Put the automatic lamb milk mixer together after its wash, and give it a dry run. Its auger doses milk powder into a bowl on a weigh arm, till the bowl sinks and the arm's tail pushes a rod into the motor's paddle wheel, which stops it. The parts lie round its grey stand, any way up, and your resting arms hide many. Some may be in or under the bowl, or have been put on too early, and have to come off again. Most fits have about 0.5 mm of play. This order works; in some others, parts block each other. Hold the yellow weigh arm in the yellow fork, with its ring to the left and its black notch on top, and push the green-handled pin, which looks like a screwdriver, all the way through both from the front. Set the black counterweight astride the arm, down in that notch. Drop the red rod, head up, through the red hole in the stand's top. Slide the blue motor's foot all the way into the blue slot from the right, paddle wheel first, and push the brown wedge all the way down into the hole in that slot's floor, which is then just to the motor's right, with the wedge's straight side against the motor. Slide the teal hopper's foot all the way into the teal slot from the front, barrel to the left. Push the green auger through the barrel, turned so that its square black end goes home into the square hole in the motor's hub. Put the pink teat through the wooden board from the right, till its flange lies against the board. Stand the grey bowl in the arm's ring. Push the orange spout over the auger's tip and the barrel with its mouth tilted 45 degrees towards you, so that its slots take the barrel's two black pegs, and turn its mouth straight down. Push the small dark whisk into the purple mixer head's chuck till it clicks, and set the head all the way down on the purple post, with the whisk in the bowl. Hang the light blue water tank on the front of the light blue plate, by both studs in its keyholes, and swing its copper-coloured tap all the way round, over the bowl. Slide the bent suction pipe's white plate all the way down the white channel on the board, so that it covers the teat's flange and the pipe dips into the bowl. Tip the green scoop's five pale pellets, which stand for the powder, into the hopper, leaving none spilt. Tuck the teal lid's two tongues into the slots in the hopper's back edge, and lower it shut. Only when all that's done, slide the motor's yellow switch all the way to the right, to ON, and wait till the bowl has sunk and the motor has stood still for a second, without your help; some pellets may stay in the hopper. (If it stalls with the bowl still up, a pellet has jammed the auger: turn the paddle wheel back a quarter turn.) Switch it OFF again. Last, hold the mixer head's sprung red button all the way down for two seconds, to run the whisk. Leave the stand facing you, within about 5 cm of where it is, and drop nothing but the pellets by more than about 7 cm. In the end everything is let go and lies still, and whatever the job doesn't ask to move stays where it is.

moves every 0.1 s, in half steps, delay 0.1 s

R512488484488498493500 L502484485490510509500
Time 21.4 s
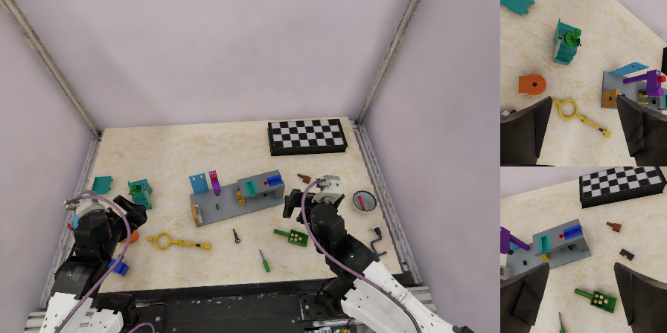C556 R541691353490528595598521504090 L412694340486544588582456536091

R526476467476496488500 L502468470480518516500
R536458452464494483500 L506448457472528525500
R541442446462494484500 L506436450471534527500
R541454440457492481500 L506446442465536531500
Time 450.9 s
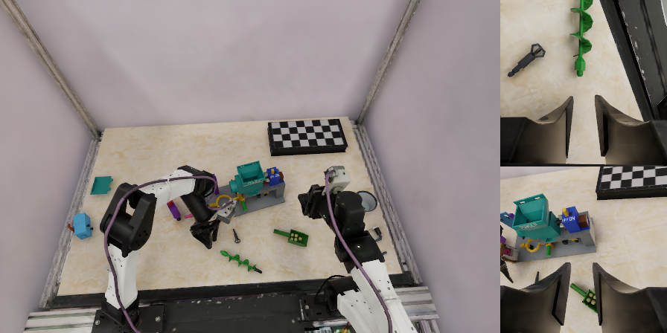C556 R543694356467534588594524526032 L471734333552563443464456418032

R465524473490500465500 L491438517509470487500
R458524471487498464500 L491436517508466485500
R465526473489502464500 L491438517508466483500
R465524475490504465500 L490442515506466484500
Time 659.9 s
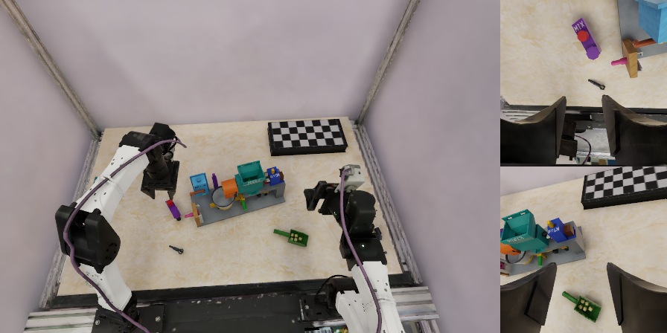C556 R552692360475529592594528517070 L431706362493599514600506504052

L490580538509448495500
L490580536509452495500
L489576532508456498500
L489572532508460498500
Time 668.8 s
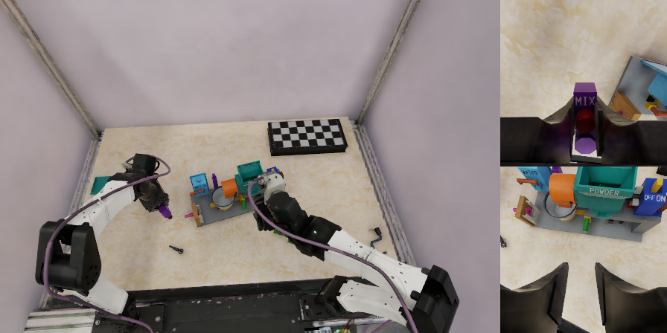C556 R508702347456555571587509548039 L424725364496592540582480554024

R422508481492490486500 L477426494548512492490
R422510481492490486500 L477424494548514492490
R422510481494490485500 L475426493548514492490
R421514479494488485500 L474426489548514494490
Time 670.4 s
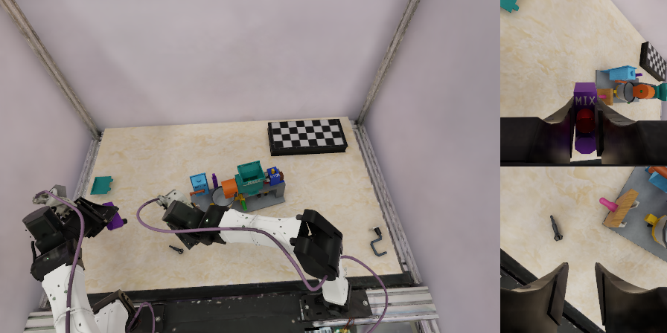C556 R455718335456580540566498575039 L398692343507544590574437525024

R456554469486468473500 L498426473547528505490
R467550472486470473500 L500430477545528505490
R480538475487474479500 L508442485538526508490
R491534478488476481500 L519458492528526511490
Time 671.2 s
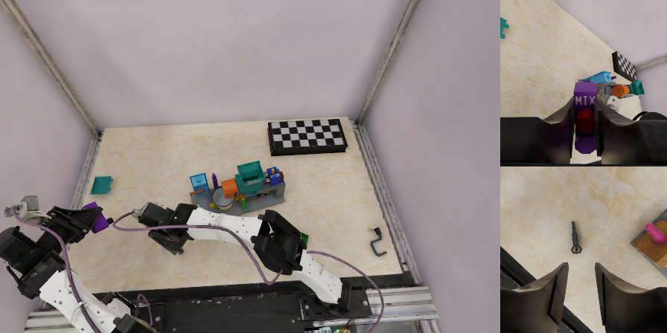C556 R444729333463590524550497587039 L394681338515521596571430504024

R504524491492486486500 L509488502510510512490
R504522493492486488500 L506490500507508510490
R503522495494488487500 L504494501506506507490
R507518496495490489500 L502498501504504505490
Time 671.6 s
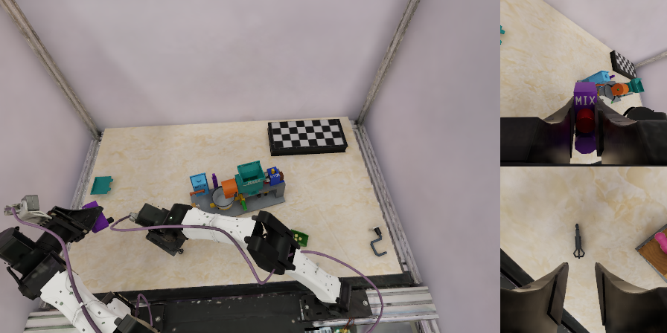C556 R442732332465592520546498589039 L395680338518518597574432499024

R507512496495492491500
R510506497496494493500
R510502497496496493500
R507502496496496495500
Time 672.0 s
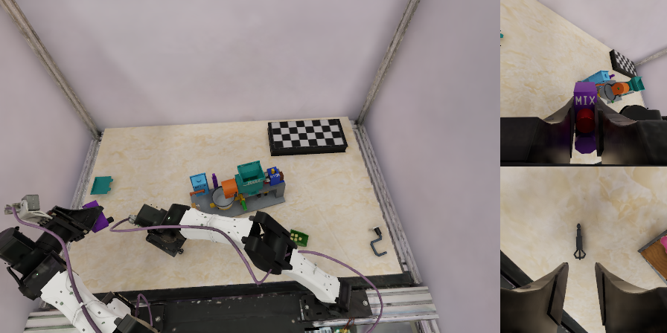C556 R442734332467593518543498590039 L395679338519517597575434497024

R507504496496496495500
R507508496496496495500
R506506498
R504504499
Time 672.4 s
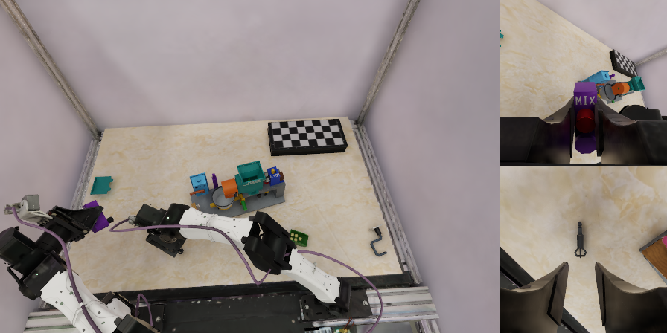C556 R443734331468593517542498591039 L395679338519517597575434497024

hold
hold
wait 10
R493514504
R485526506502500501500
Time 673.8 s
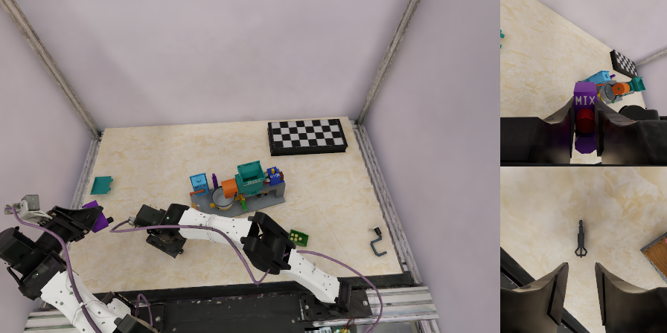C556 R443735331469594516541498591039 L395680338519517597575434497024

R485528506
R484538509
R486544508
R486544508
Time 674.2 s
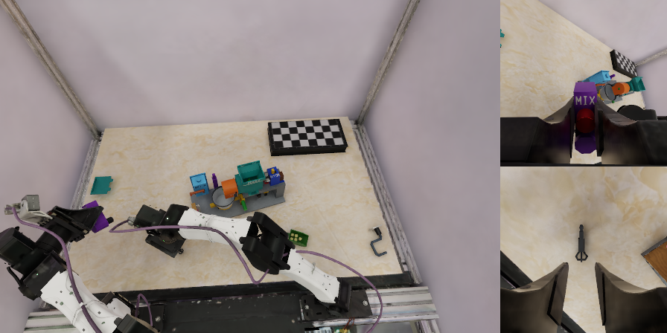C556 R441736331468593516541498591039 L395680338519517597575434497024

R485540506
R485532506
R483526507
R482520509
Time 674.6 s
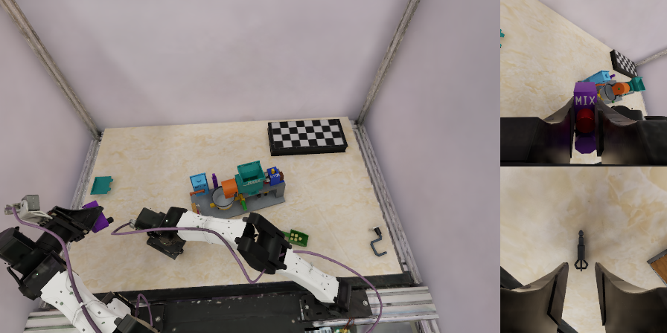C556 R441741331470594516541498591039 L395680338519517597575434497024

R482520509
R482522509
R484518509
R485514506
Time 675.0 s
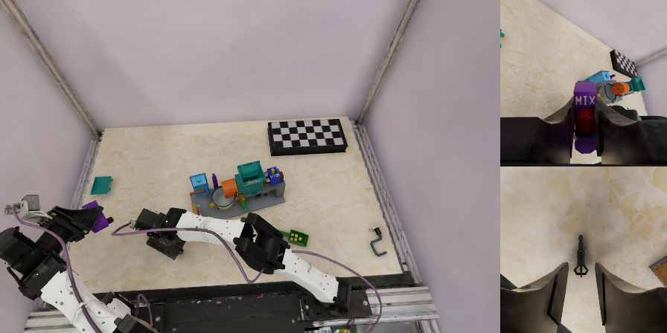C556 R440743332469594516541498591039 L395680338519517597575434497024

R487508506
R487506506
R487506506
R487506506
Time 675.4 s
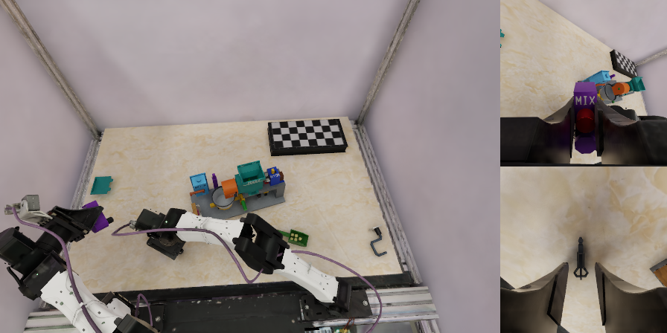C556 R440744332469594516541498591039 L395680338519517597575434497024

R489506505
R494506502
R498504501
hold
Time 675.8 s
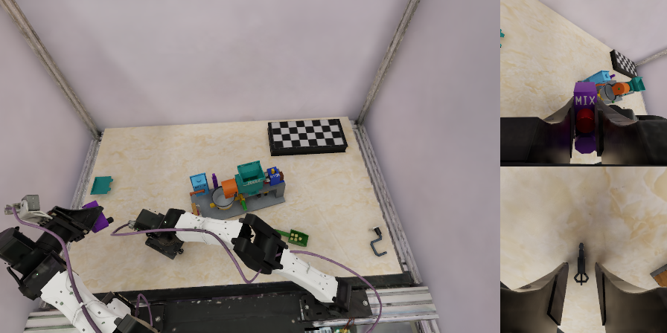C556 R439745333468593516541498591039 L395680338519517597575434497024

hold
hold
R500500500501500502462
R500500500501500502462
R502500499501500502476
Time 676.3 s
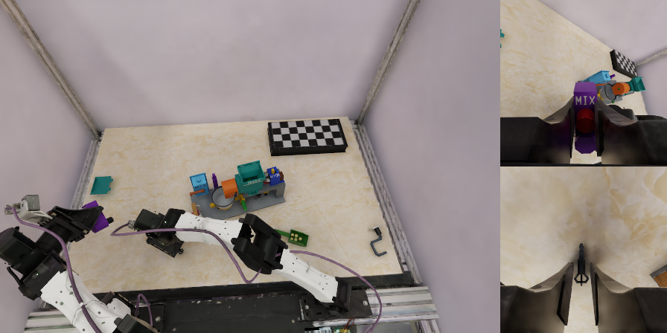C556 R438745333468593516541498591017 L395680338519517597575434497024

R506502498500500500492
R508502498499500498492
R510502497499500496492
R510502497
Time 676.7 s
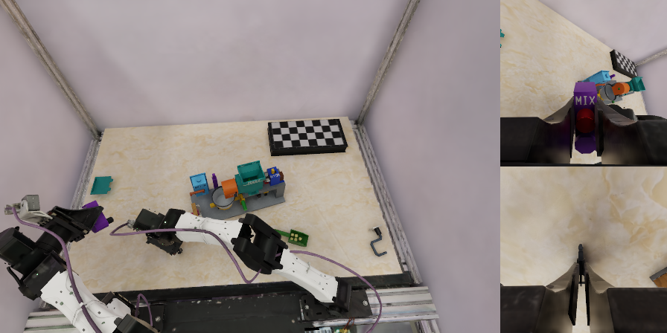C556 R437745333466593517541498591009 L395680338519517597575434497024

R510502497
R510502497
R510502497
R510502497
R510502497
R510502497
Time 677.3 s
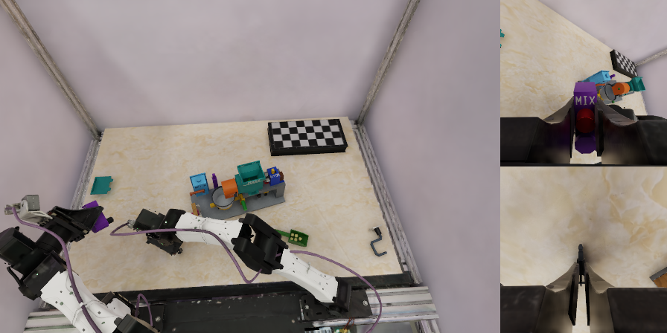C556 R437745333466593517541498591009 L395680338519517597575434497024

R510502497
R508502498
R508502498
R508502498
R508478498
R505454496
R512446492505496496492
R513440488513494496492
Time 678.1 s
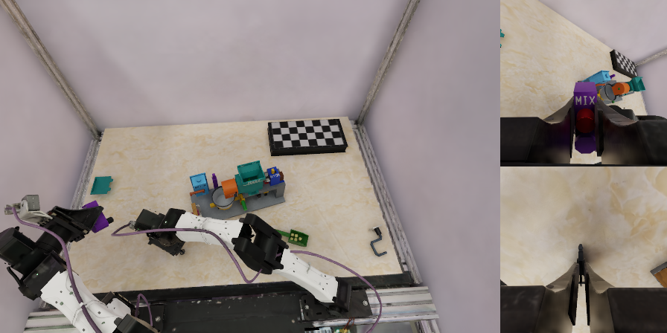C556 R441744332471595515541498591009 L395680338519517597575434497024

R518428497525486501492 L522502512490504488490
R528416504535480500492 L543504525481508477490
R532402516538472503492 L557504531474508468490
R522390533542468509492 L553498532471506467490
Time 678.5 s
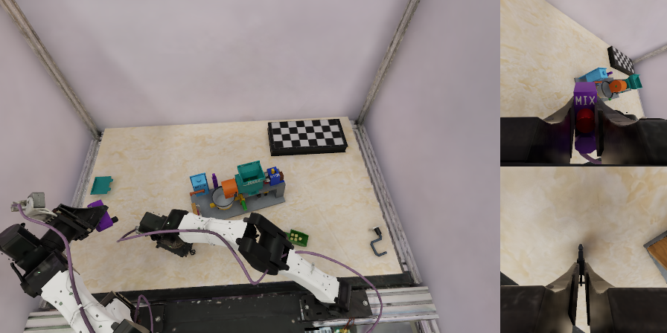C556 R451741331480596519535489593009 L400681340524520595572430497024

R510400541536472510492 L533496528475498470490
R506404550537472512492 L529496527475498472490
R506406557535472513492 L531496526475498472490
R516408556534472511492 L535494527476500474490
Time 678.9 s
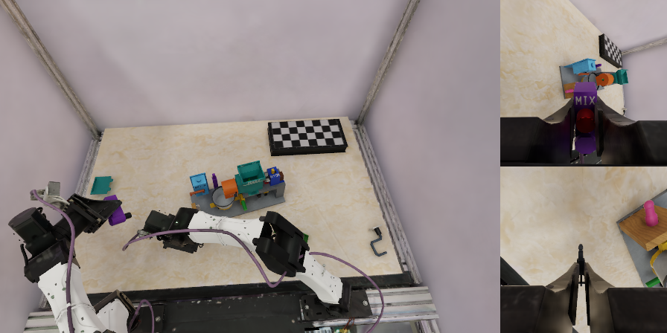C556 R458730333480594527519476595009 L407682344532528590560420504024

R514396561536472515492 L538492531475500472490
R511388566539474518492 L538492531475500472490
R503394562537476518492 L536490529478500473490
R500394558537476518492 L536488529479500473490
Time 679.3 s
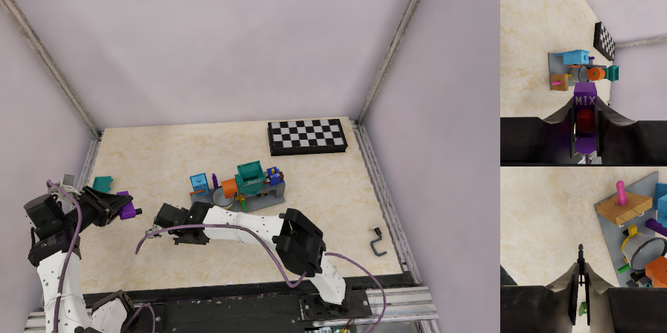C556 R466720339477591534505466594009 L414684348540536584548414514024

R500394556537476518492 L538488531479502473490
R502398556537478518492 L538486531480502475490
R502390558538478522492 L539484532482502474490
R498384559540480524492 L537482533483502476490
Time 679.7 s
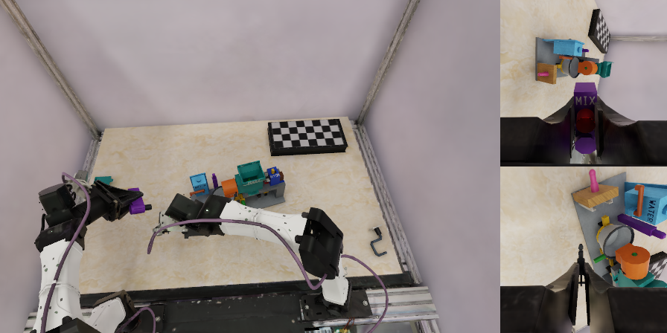C556 R471709344472587540494456590009 L420685352548540578537410524024

R497378559541480526492 L539482532482502474490
R486400550534486523492 L525480528491502482490
R482402553533486526492 L527478529491502482490
R481402558533486526492 L530476533492502479490
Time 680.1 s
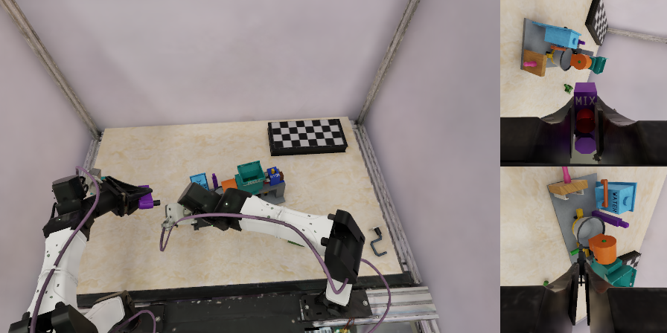C556 R475697350464580547487446583009 L426687354554543572526410535024

R483398561535484525492 L540474536489506478490
R478384569534484530492 L549476540485506471490
R471378573533482534492 L554476542482508468490
R465396558526486532492 L544472535490506472490
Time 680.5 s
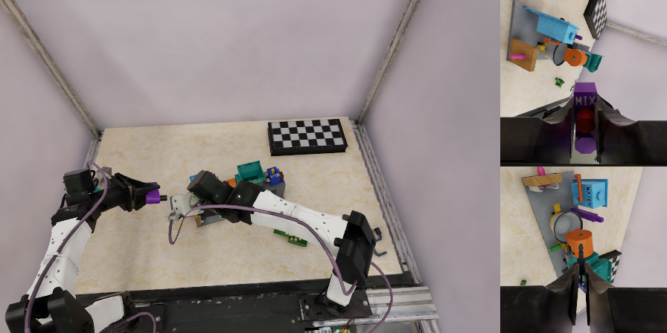C556 R478689357459574553484437576009 L432688358561545566517412544024

R454404549524486531492 L548470536487508468490
R442404538522488531492 L553466539485510465490
R443406531520490532492 L545466533492510471490
R434416524517492530492 L549468532492510471490
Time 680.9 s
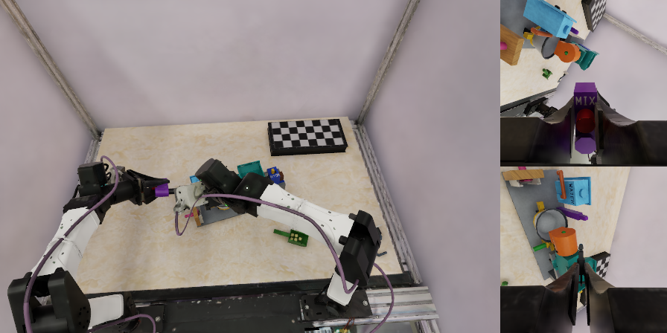C556 R479684363455571555482433572009 L438689363568544559506416555024

R430432516514494527492 L543466527492508471490
R427444513512496526492 L546466528492510471490
R436450515511498524492 L536468523495510476490
R443454511511498522492 L531468520498508480490
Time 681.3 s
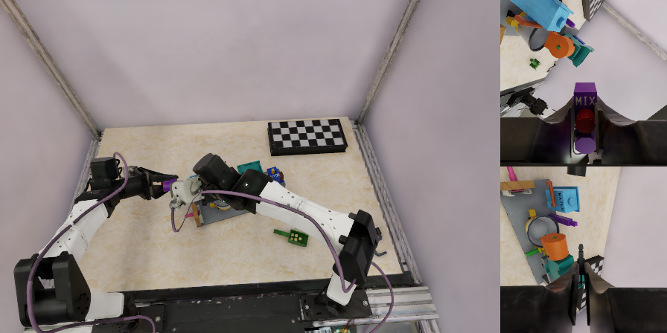C556 R476681364452568555483431570009 L444690366574541553498422562024

R448452509511498522492 L528464517501508481490
R451448510511498524492 L530464516501508481490
R451448510511498524492 L530468516499508484490
R451450510511498524492 L527470515499508484490
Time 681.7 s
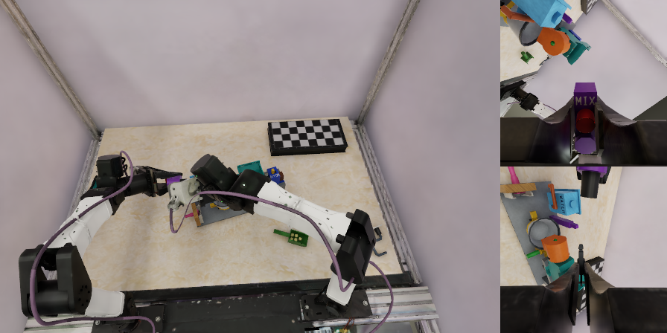C556 R475681364452568555482431570009 L447689368578538551493425566024

R455454511509498522492 L525470515500508485490
R465464510508500519492 L525470515502508485490
R480478510504500513492 L520470513502508487490
R489490505502502508492 L517470508505506490490
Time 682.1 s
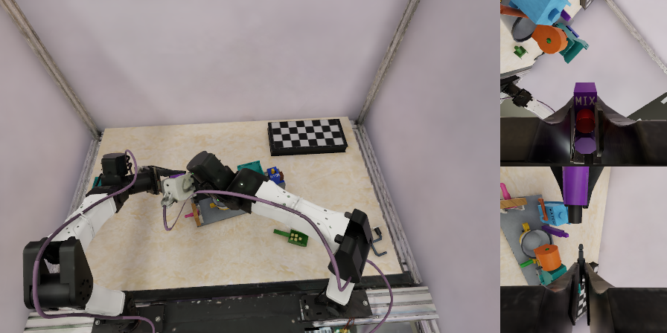C556 R470676365447562557487427567009 L450690370580536548490429569024

R496496501 L512470505508506493490
L509470504509506495490
L511472503509506495490
L511472503509506495490
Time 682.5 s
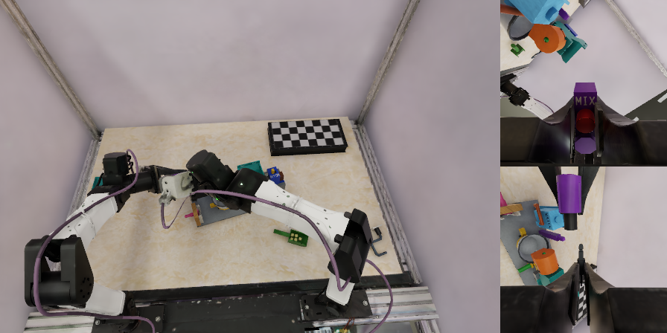C556 R469675366445560558489426567009 L450689371581535548489429570024

L509476502507506496490
L504484501505504496490
L502492501
L500500500
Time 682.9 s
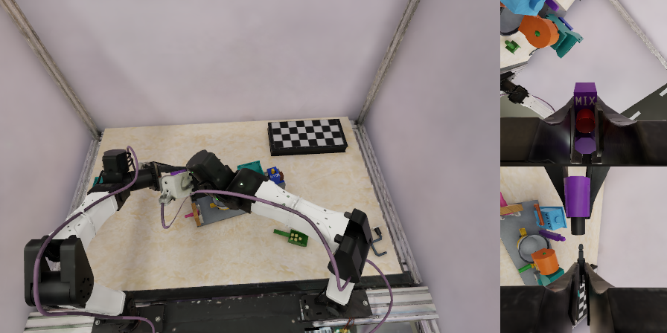C556 R469675366445560558489426567009 L452685371582531547489427568024

L500504500
L500506500
L500506500
L498506501
L500504500
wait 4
R500502500
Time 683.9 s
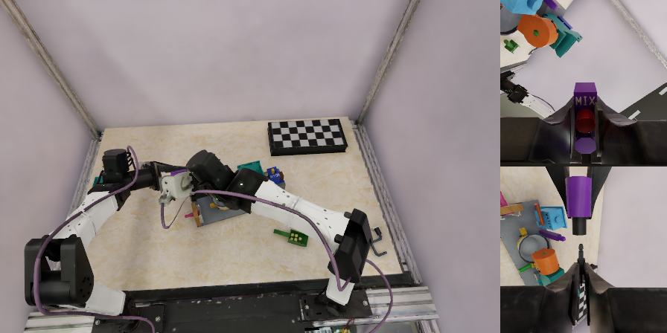C556 R469675365445560558489426567009 L452685371583531547489427568024

R498502501498498499492
R496502501
R494502500
R494504500
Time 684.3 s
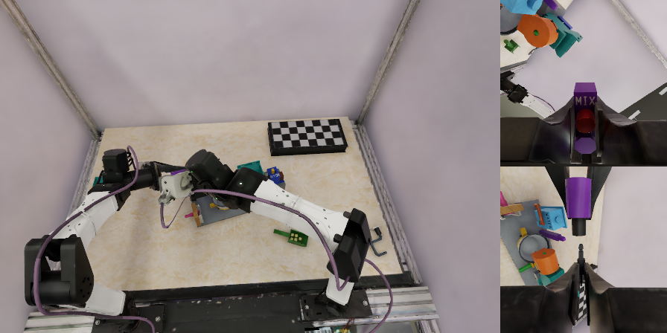C556 R468675366445561558489427567009 L452685371583531547489427568024

R493504498
R491502496
R488502495
R491500496
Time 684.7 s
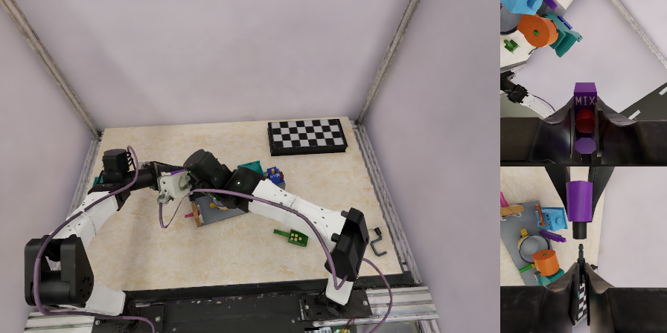C556 R467675366445561557488427567009 L452685371583531547489427568024

R496502499
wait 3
R498500501
R496500501
R496500499
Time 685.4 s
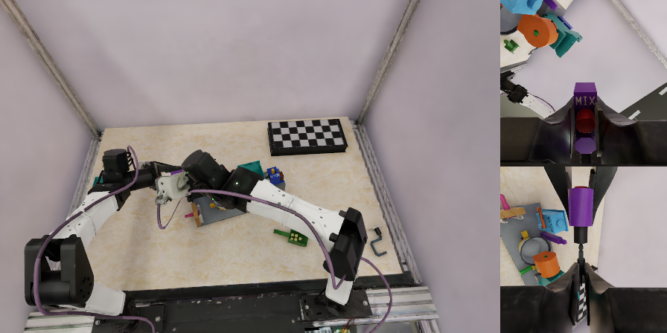C556 R466675365445561557488427567009 L452685371583531547489427568024

R494502500
R493502498
R493502498
R493500498
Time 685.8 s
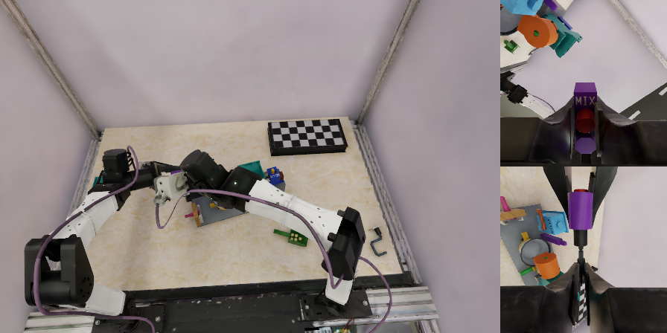C556 R465675365445561556488427568009 L452685371583531547489427568024

R493500498
R491500498
R489500497
R487502498
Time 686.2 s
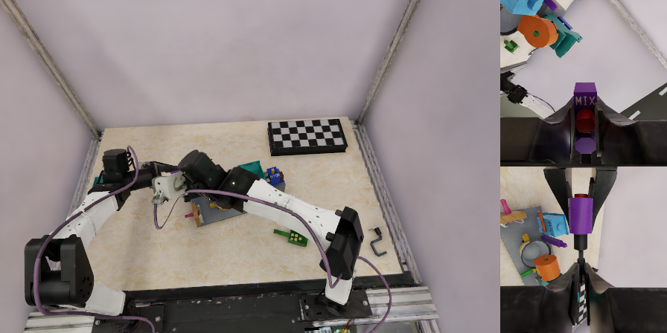C556 R464675365445561556488427568009 L452685371583531547489427568024

R487502498
R487502500
R487502500
R483500499
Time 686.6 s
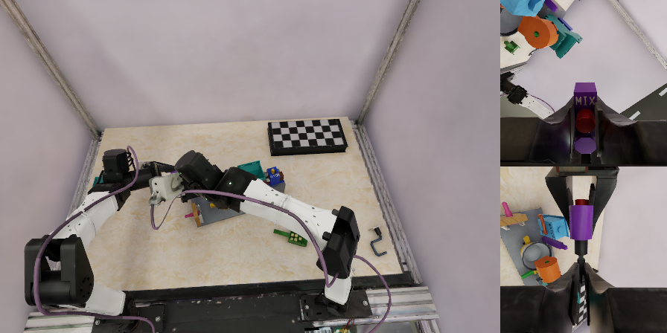C556 R462675365445562556488428568009 L451686371582531548489427568024

R479500498
R480500497
R485500498
R491498498
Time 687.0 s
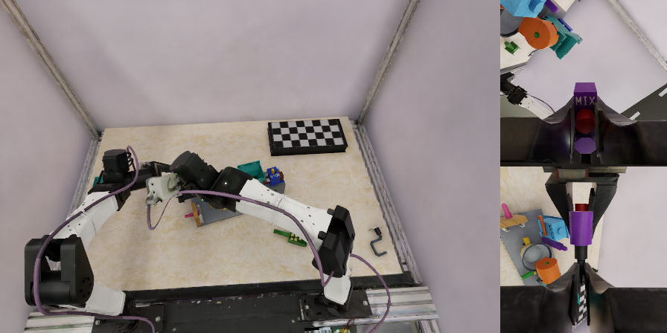C556 R461676365446562557487428568009 L451686371582531548489427568024

R491498498
R491498498
R491498498
R491498498
R491498498
R492498500
R492498500
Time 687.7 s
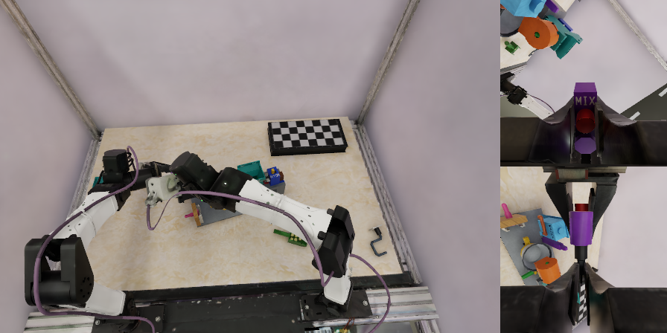C556 R461676365447562557488427568009 L451686371582531548489427568024

R492498500
R492498500
R492498500
R492498500
R500500500500500500492 L500500500
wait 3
R495498497501498502492
R490496495 L502500499
R483494492500494506492 L506500498
R478494490498492509492 L508500498
R471492486499490511492 L510500497
R463490482497488511492 L512498497502504501490
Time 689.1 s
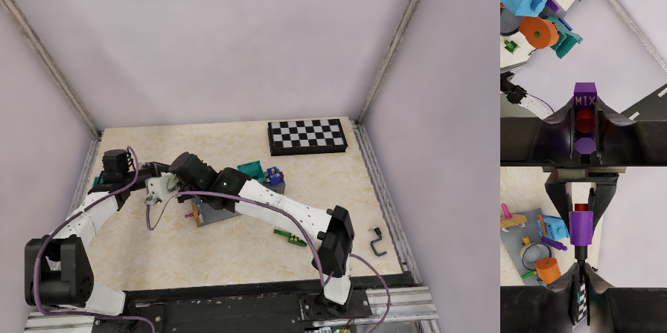C556 R461676365447562557488427567009 L451686371582532547488428568024

R458488479498486513492 L513498496
R451486475498484515492 L515498495
R446484472497482518492 L517498495502506501490
R441482469497480520492 L519498492504506501490
R441482469497480520492 L519498492504506501490
R443482469497480520492 L519496492504506501490
R456486478498484515492 L513498496
R468488484498488513492 L510498497502502501490
R476490490499492511492 L506498500
R479492492498492509492 L504498501
R484494494498494507492 L504498501
R491494496500496506492 L502498501502500501490
R496496499499498504492 L501498502
R501498502499500502492 L499500502
R503498503 L497500503
R508498506500502500492 L497500503
R510500507 L495500504502498501490
R510500507 L497500503
R510500507 L497500503
R510500505 L495500504
R510500507 L495500504
R510500505 L497500503
R510500505 L497500503
R509500504 L497500503
R507500502 L497500503
R508500500
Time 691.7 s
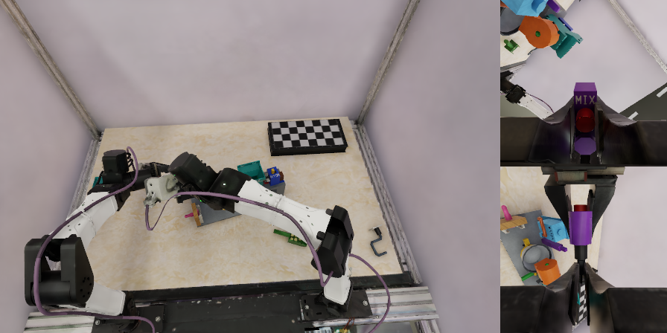C556 R460676365446562557488427567009 L451686371582531547488428569024

R508500500
R508500500
R508500500
R508500500
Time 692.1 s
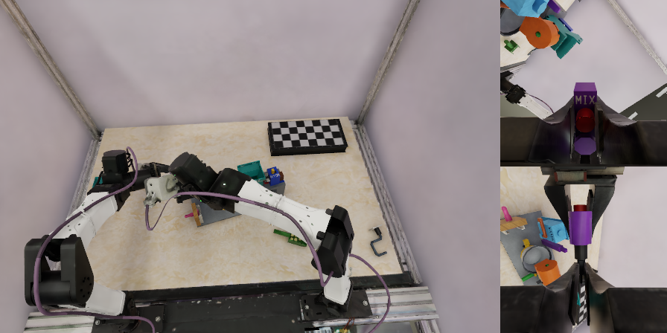C556 R460676365446562557488427567009 L451686371582531548487429569024

R508500500
R508500500
R508500500
R508500500
R508500500
R508500500
R508500500
R506500498
R506500498
R504500499
R504500499
R504500499
hold
R502500499499500498526
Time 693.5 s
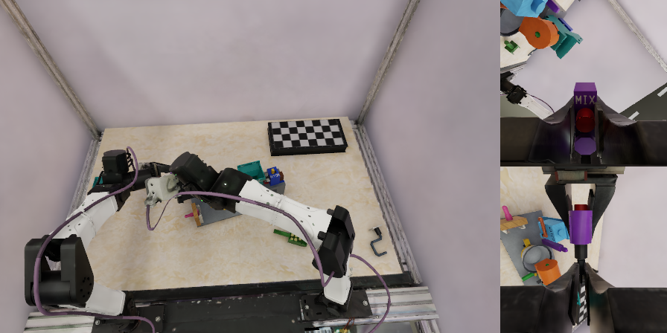C556 R460676364446562557488427568009 L451686371582531548488428568024

R500500500500500500526
R498500501500500500523
R492494502
R492492502
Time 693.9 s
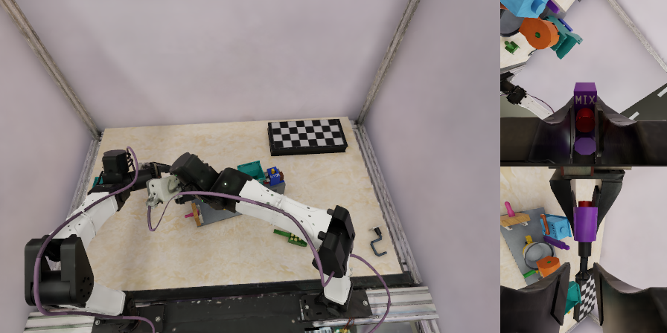C556 R461677364447564556486428568034 L451686371582531548488428568024

R490492503502500506500
R490492503502500506500
R490492503502500506500
R490492503502500506500
R492492502
R492492502
R494494502
R496496501
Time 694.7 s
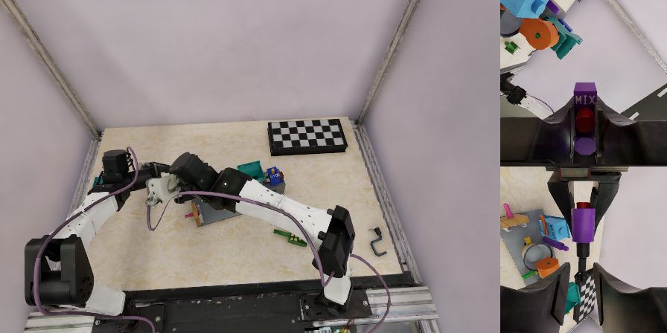C556 R461676364446563557487428568034 L451686371582531548488428568024

hold
hold
hold
R502496493
